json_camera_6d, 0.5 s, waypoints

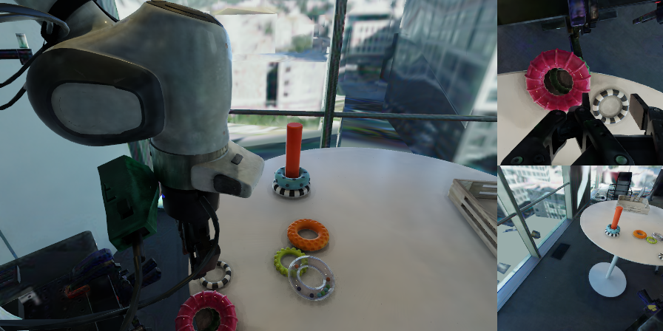R -88 151 424, -9 85 52, -48 -50 72, 46. Camera 428, -3 -88 -48
{"arm": {"position": [-0.088, 0.151, 0.424], "rotation": [-0.872, 0.186, -0.453, -0.481, -0.498, 0.721], "gripper": 0.046}}

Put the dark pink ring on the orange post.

{"arm": {"position": [-0.078, 0.169, 0.410], "rotation": [-0.867, 0.183, -0.463, -0.488, -0.493, 0.720], "gripper": 0.046}}
